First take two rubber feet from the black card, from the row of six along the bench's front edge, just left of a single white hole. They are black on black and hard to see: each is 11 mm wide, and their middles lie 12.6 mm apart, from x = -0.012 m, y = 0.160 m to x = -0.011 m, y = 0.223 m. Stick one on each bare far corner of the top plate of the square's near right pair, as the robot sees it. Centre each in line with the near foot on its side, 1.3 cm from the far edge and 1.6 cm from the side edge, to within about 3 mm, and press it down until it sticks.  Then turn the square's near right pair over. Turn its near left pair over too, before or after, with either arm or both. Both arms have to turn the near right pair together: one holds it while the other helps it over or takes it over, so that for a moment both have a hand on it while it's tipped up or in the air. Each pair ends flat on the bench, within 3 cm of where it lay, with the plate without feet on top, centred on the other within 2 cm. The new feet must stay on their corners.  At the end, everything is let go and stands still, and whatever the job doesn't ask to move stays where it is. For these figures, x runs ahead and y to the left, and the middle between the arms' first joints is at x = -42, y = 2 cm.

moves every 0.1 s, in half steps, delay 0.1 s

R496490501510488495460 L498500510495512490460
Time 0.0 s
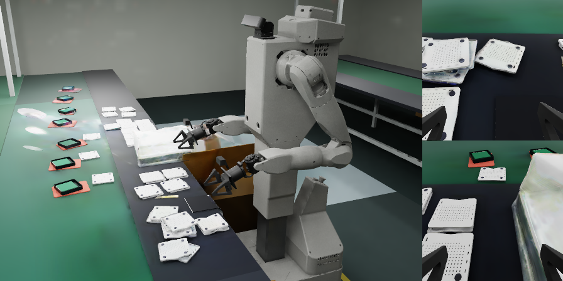C520 R458691755412535467465501594089e608680807 L501696638414540467465501594089e647680697

R488480504522478493460 L499506519491524478460
R482466504527470495460 L499502519486530476460
R476460508527470497460 L498498510483528477468
R478466507528470493462 L499504515486528474484
R475470510530470494478 L497504520488530474500
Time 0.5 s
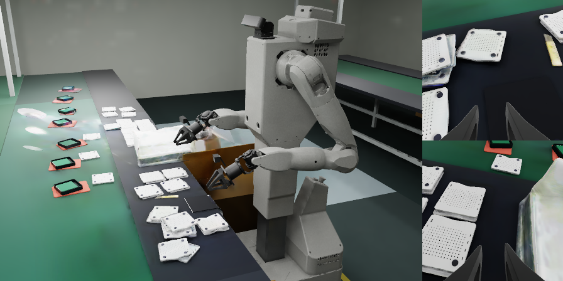C520 R457689754424549458446489584011e596680821 L500697644417553482486511598024e649680683

R472470511530470494500e386478603 L498498512486530476500
R471472515531468492500e377466609 L500498511484530475500
R467476520532466493500e367452613 L498500510483528477500
R466478522535464491500e357438618 L498500512483528477500
R461484531538462490500e347420621 L498500510486528476500
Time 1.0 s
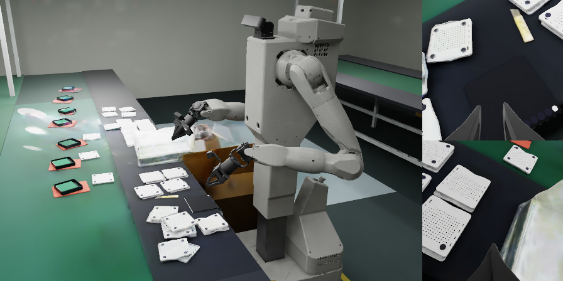C520 R453684757437562454429477567000e575675840 L499697651427568497516520597022e646678659

R455486537540460489500e338402622 L497498508486530476500
R448488543543456488500e328382622 L496500505483528477500
R444490550545454487500e321364618 L498508518485528471500e432550575
R439490556548452486500e317348612 L501518537489534466500e430534530
R434488563550450484500e314334602 L500516523485534465500e428516480
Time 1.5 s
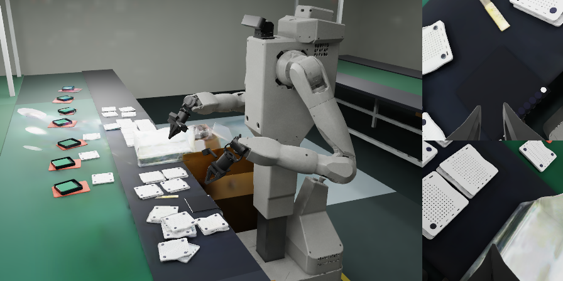C520 R448685760452575455414472544000e552662857 L499697657442581507545524586022e635680652

R430486568555448484500e314324590 L495512515483534466500e428500440
R426484575557448485500e318322574 L493510508481532470500e433488422
R420480584559446485500e328330557 L494512500483530477500
R416478591559446485500e341342538 L495516496484526479500
R414478594561446484500e355360519 L501520498485526477500
